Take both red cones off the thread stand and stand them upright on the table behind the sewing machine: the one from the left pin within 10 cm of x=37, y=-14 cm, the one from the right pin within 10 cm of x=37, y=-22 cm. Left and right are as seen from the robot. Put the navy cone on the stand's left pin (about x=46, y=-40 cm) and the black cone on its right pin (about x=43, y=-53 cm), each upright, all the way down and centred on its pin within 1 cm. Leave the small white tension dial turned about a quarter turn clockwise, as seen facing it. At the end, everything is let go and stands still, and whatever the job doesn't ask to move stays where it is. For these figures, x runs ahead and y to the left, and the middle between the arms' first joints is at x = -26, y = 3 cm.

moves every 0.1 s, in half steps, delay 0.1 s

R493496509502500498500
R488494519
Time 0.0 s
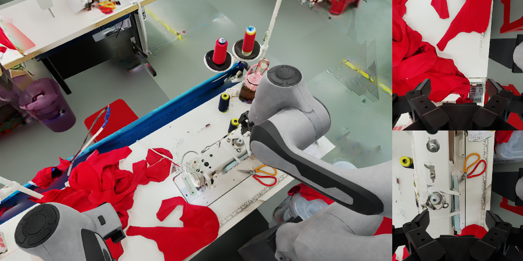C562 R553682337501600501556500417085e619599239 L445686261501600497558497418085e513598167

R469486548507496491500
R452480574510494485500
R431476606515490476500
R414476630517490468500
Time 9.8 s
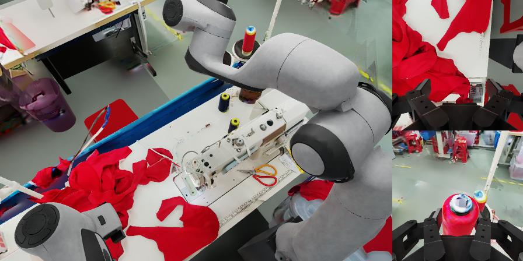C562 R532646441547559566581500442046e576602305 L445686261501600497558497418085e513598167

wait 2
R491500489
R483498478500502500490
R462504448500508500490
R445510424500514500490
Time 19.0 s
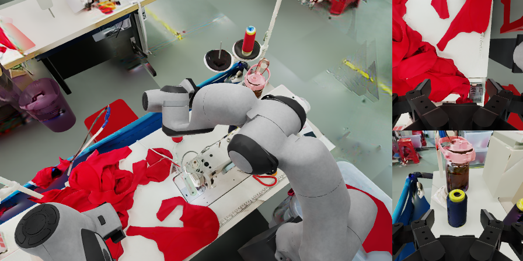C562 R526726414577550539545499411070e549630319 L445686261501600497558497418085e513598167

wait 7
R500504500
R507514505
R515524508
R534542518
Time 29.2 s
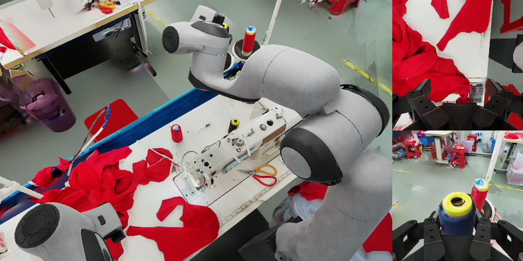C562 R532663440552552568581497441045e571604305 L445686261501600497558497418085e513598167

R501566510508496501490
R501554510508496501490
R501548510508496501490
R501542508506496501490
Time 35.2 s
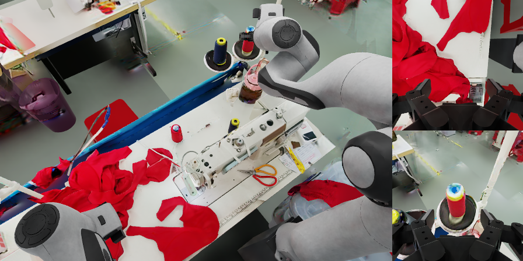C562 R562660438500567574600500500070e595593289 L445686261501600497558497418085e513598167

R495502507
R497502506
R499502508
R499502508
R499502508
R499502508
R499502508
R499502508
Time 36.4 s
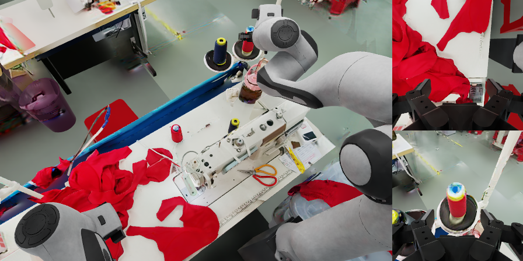C562 R561663440500567574600500500070e594594292 L445686261501600497558497418085e513598167

R499552566
R500554570
R499550568
R499544566
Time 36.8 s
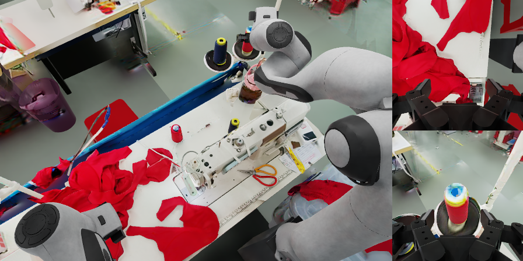C562 R561671448500568574600499501070e591597300 L445686261501600497558497418085e513598167

R502532554
R503520544
R505508530
R506498517
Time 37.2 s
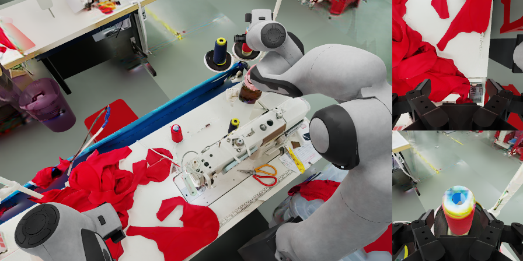C562 R560677454500568574600499501070e588600307 L445686261501600497558497418085e513598167

R507492509
R509490505
R508490503
R508492503
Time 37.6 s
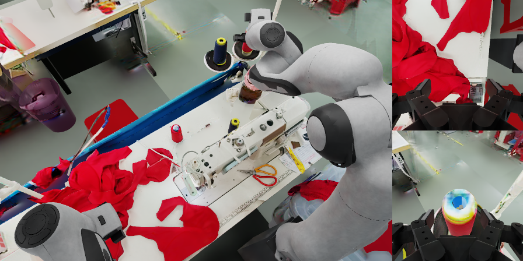C562 R561677455500567574600499501070e588601308 L445686261501600497558497418085e513598167

R506494501
R502496500
R498498498500502502460
R496498496500502500460
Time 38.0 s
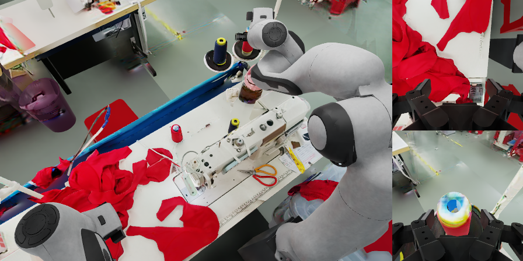C562 R562676456500567574600500500070e588601309 L445686261501600497558497418085e513598167

R498498496500502500460
R500500498500502500460
R500500498500500498460
R502500498500500498460
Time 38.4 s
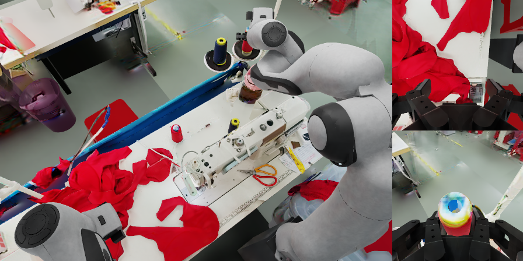C562 R561676456500567574600501499040e588601309 L445686261501600497558497418085e513598167

R502500498500500498460
hold
hold
hold
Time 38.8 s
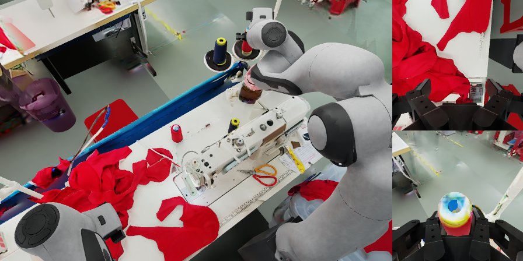C562 R561676456500567575600500500040e588601309 L445686261501600497558497418085e513598167

hold
R502488498
R502478498
R502462498
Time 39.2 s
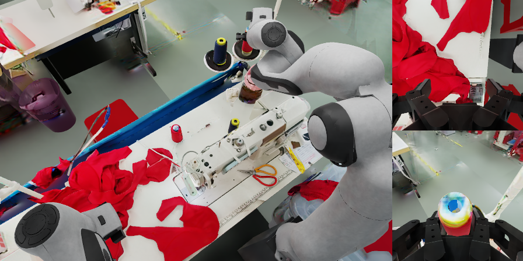C562 R561676456501567574600500499040e589601308 L445686261501600497558497418085e513598167

R500446496
R500428496
R502416496
R502398496
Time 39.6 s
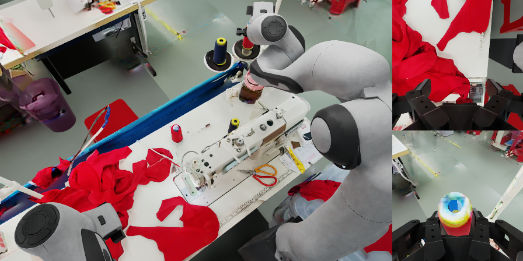C562 R561668456502567575600500498040e590599306 L445686261501600497558497418085e513598167

R502386496
R501390494
R499398494
R499426494
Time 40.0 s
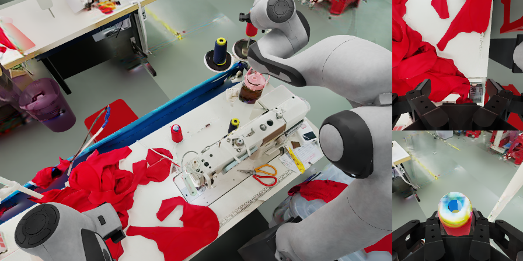C562 R562651456502566575600500497040e591597301 L445686261501600497558497418085e513598167

R498450496
R498478498496494500490
R498494500496494500490
R498500500498494500490
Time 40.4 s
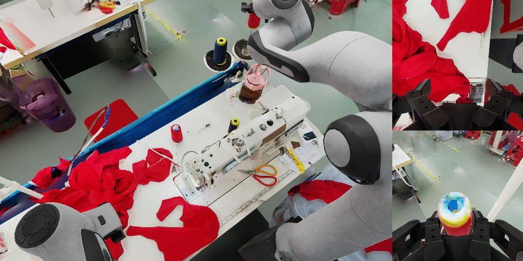C562 R562645455503566575600499497040e592596299 L445686261501600497558497418085e513598167

hold
hold
R491498489498498500490
R485496477498502500490
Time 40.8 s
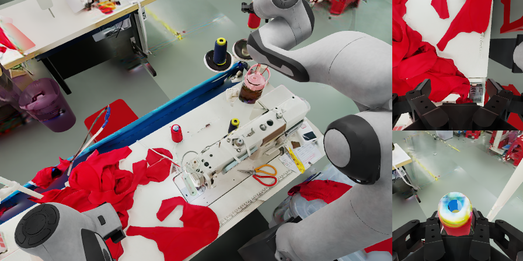C562 R562645455502567574600500497040e591596299 L445686261501600497558497418085e513598167

R470502443498514500490
R458506410500528500490
R444526379500540500490
R438544358500546502490
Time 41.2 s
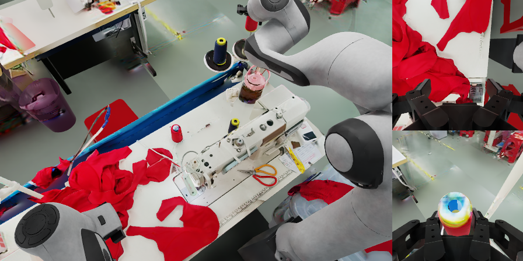C562 R556647449511567573599499486040e591595295 L445686261501600497558497418085e513598167

R442562357500550502490
R451574365502552502490
R459584382502554500490
R460588396504554500490
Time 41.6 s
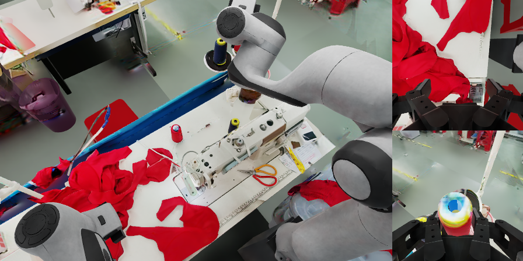C562 R546657429530569566591499459040e589593289 L445686261501600497558497418085e513598167

R460592412504554500490
R456596426506554499490
R450606445506554497490
R443614460506554497490
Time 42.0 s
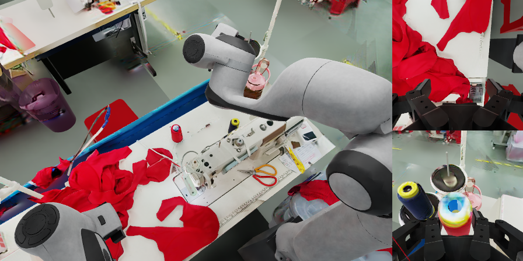C562 R541671413548568555576499435040e583595291 L445686261501600497558497418085e513598167

R433622477504554498490
R424630486502556500490
R419638495502554500490
R416642501502554500490
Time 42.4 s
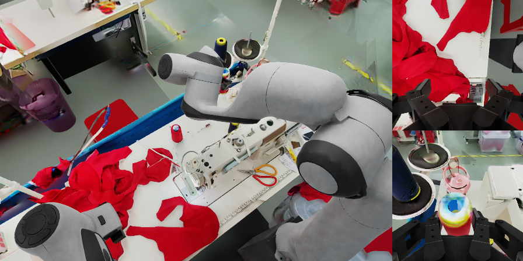C562 R532689406562567540555499417040e572603302 L445686261501600497558497418085e513598167

R414644505502548500490
R416644507502544500490
R421644511504530500490
R425642510504520498490
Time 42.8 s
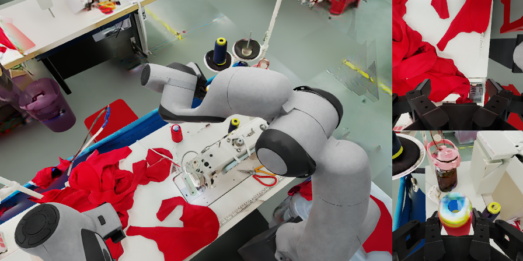C562 R521711405569568526537498407040e558617314 L445686261501600497558497418085e513598167

R437628509504512498490
R447614508504508498490
R463592508506506497490
R473578509506504499490
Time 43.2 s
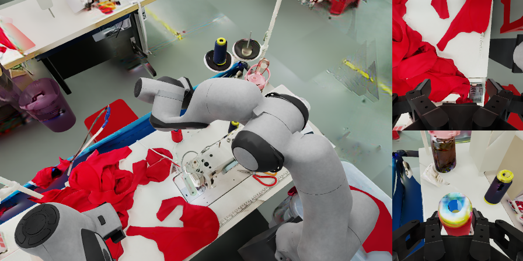C562 R514731405570568523534497406040e550631320 L445686261501600497558497418085e513598167

R481560510506504499490
R485550512506502501490
R487538511506502501490
R487534509506502501490
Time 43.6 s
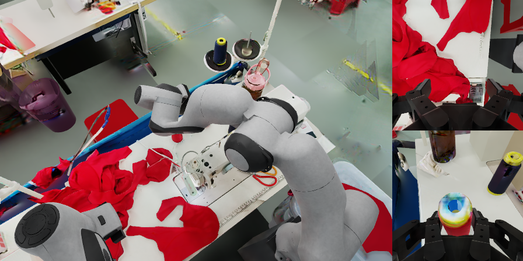C562 R514739405571567522533497406040e547637322 L445686261501600497558497418085e513598167

R487522509506502501490
R487516507506502501490
R487510507506502501490
R487508507506502501490
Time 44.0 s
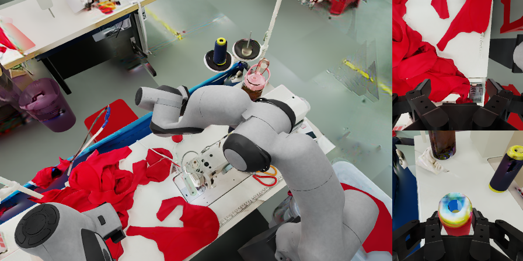C562 R514741405571567522532497405040e547638323 L445686261501600497558497418085e513598167

R489506507506500501490
R489508507506500501490
R490508505
R492506503
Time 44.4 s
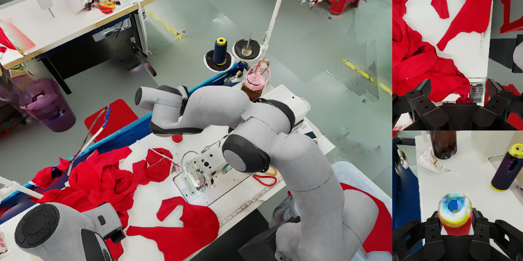C562 R513741406570568523532499405040e546639322 L445686261501600497558497418085e513598167

R496504500
hold
hold
hold
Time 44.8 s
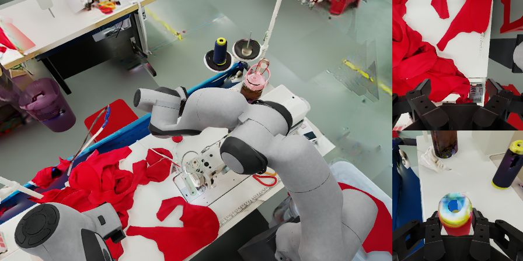C562 R512742406570567524532500405040e545640322 L445686261501600497558497418085e513598167

R502500502500500500530
R502500500500500500530
R502500500500500500530
R502500500500500500523
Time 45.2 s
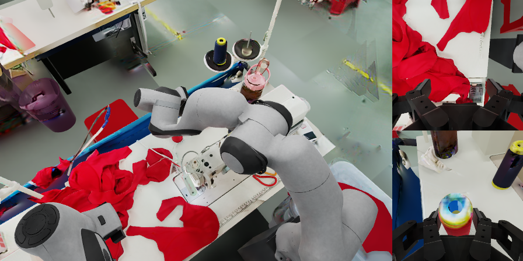C562 R512742406570567524532500405059e545640322 L445686261501600497558497418085e513598167

R502500500500500500511
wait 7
R502486500
R500472500
R500438500
R502404498
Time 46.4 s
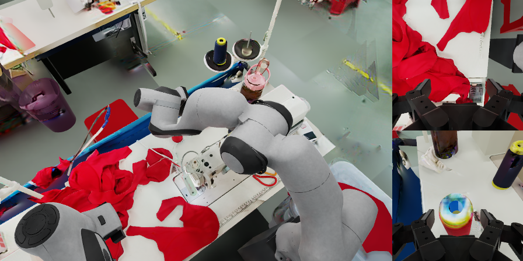C562 R512741406570567524532500405070e546638322 L445686261501600497558497418085e513598167

R507390493498504498500
R511388489496506498500
R526418477494516499500
R539448468494528499500
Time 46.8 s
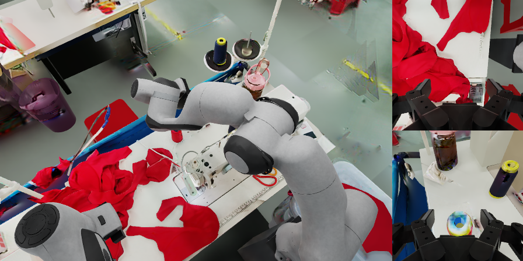C562 R512726407571567522527503404070e547634320 L445686261501600497558497418085e513598167

R560478459494546499500
R576494455496562498500
R587506452496570498500
R589512452498572500500
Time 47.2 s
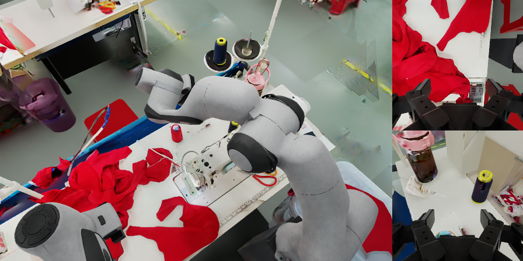C562 R523724400574567500500500400070e550632321 L445686261501600497558497418085e513598167

R580516457498564500500
R570516460498556500500
R552512464498540498500
R537510468498528498500
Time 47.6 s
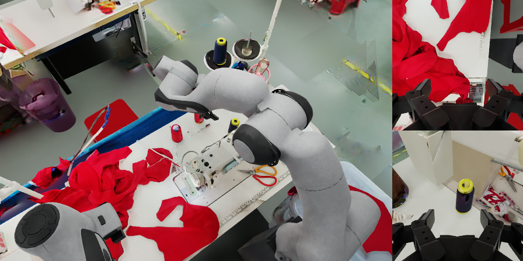C562 R534726396570568478470500405070e554632325 L445686261501600497558497418085e513598167

R519504472498516496500
R507498475498508496500
R502496480
R502496482
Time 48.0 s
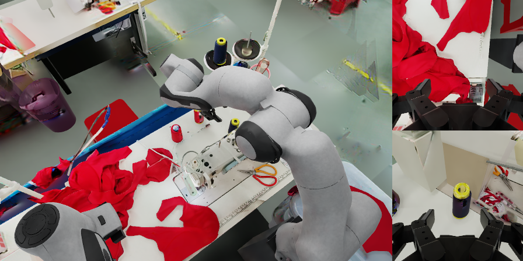C562 R536727394569568474464500407070e555632326 L445686261501600497558497418085e513598167

R500496482
R500496484
R501496488
R501496492
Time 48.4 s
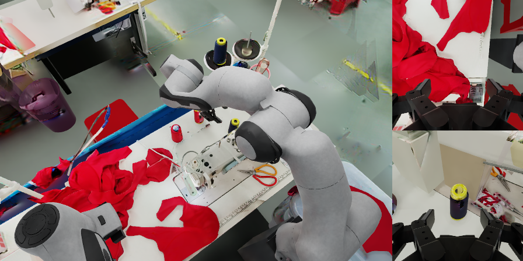C562 R536727393569567472463499407070e555632326 L445686261501600497558497418085e513598167

R502494496
R502494500
R502494500
R502494500
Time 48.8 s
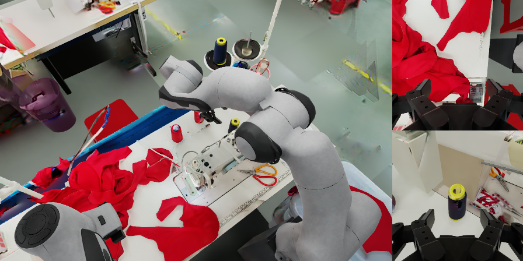C562 R536727392569566472463499407070e555632325 L445686261501600497558497418085e513598167

R502496500
hold
hold
hold
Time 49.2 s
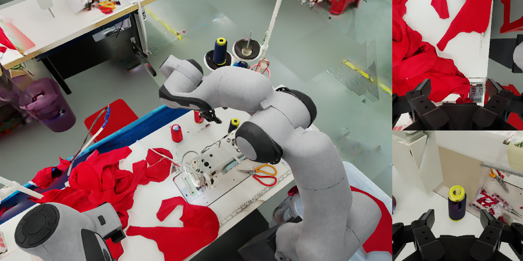C562 R536726392569567472463499407070e555631325 L445686261501600497558497418085e513598167

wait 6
R508510499
R516518496
R533536490
R546548483
R554552478
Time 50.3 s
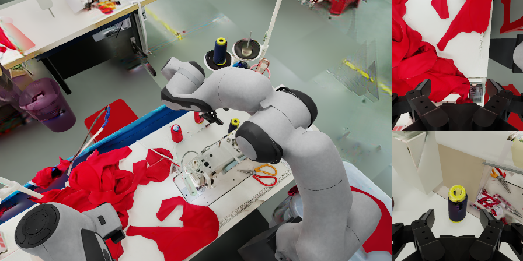C562 R539731391570566472464499407070e556630325 L445686261501600497558497418085e513598167

R558550476
R556544478
R554538480
R539522488
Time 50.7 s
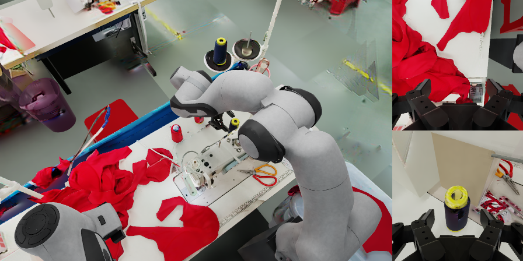C562 R547739388569566471463499407070e557629325 L445686261501600497558497418085e513598167

R529514491
R522510496
R514504500
R510500503
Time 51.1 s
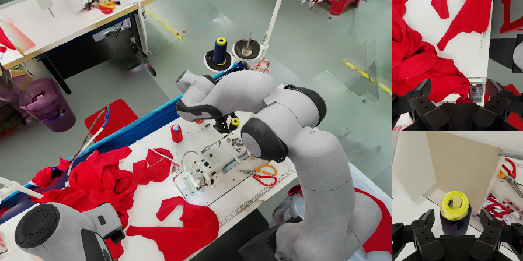C562 R551742386569566470462498407070e559627325 L445686261501600497558497418085e513598167

R507498505
R507498507
R505498508
R505498508
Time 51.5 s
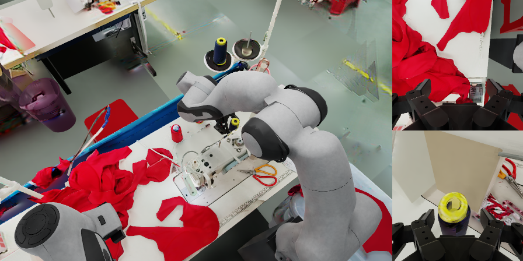C562 R551742385569566471462498407070e559627325 L445686261501600497558497418085e513598167

R505498508
R505498506
R502500504502498500460
R500500500502498500460
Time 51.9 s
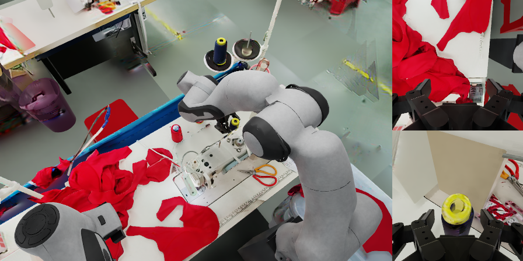C562 R552742386569567472463499407069e560626325 L445686261501600497558497418085e513598167

R498500500500498500460
R498500498500500500460
R500500500500500500460
R502500500500500500461
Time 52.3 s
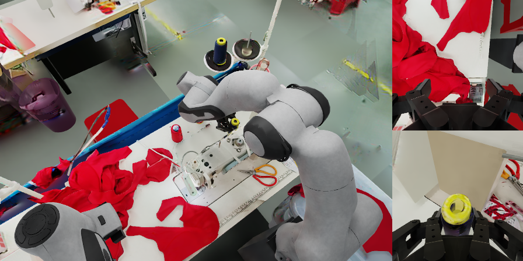C562 R551742386569567473464500407039e560626325 L445686261501600497558497418085e513598167

R502500502500500500461
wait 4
R500492500
R500484500
R500468500
R500454500
R502452498
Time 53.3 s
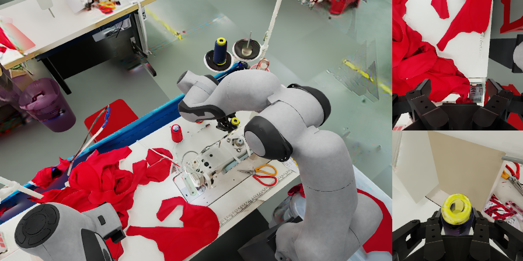C562 R551740387569568473463500407039e561625324 L445686261501600497558497418085e513598167

R504456496
R503470494
R503482494
R503490494
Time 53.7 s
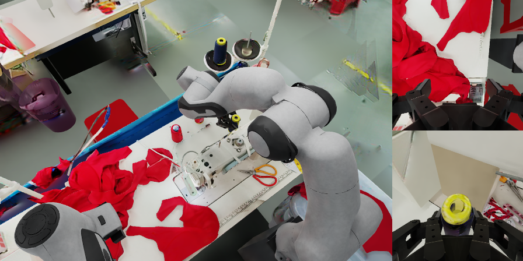C562 R551735387568568474463502407039e562622323 L445686261501600497558497418085e513598167

R501494494494498499490
R502494496494498499490
R502494496
R500494498
